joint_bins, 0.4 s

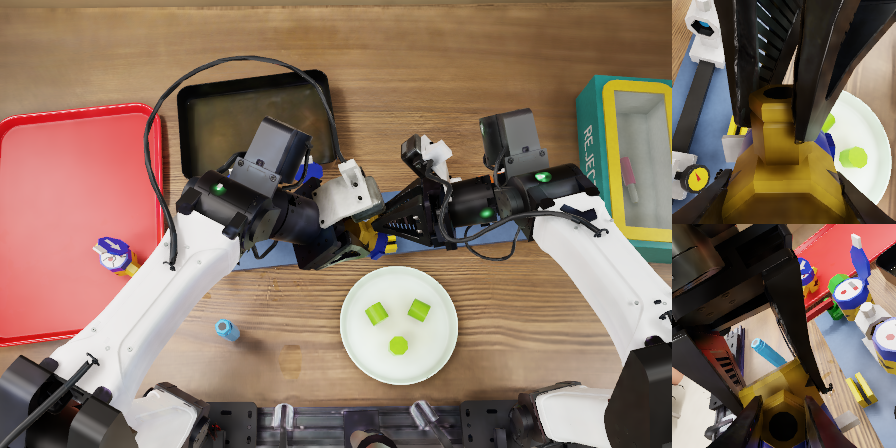R joints 13 87 58 -38 -69 -29, 256 -26 215, -8 94 -33, 82 -12 -56, 20. L joints -28 83 64 -46 38 34, 240 6 190, 1 -70 -71, -93 -27 24, 44. Camera 24 35 906, 31 0 -95, -1 -100 0

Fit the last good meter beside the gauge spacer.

128 128 129 126 129 127 27 128 128 128 128 129 128 97
